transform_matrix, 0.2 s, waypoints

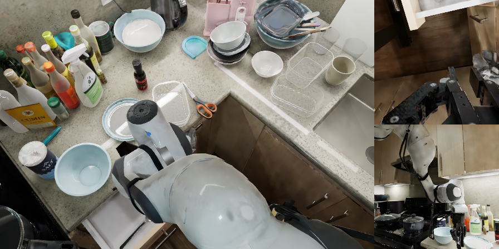R 443 -138 118, -8 -6 -99, 98 -20 -7, 25. Camera 173 30 1000, 34 -32 -88, -68 -73 0
matrix: 0.199 0.977 -0.080 0.443 0.977 -0.204 -0.060 -0.138 -0.075 -0.067 -0.995 0.118; gripper: 0.025

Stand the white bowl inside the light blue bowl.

matrix: 0.366 0.930 -0.007 0.454 0.923 -0.364 -0.125 -0.225 -0.119 0.040 -0.992 0.137; gripper: 0.024
